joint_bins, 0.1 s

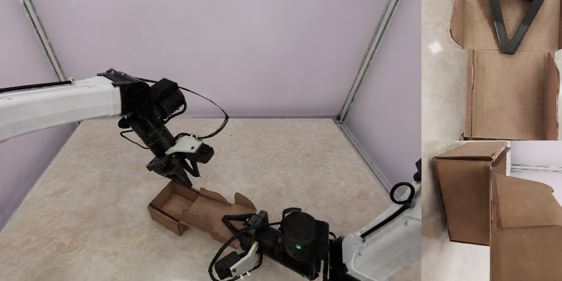R joints 68 104 23 67 15 -89, 196 -36 95, 59 77 -25, 12 22 97, 1. L joints -40 114 101 -65 36 74, 259 51 173, -26 -56 -79, -89 46 -4, 26. Camera -86 4 580, 76 0 -65, 0 -100 0

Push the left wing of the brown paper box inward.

128 128 128 128 128 128 0 128 128 128 129 128 128 75
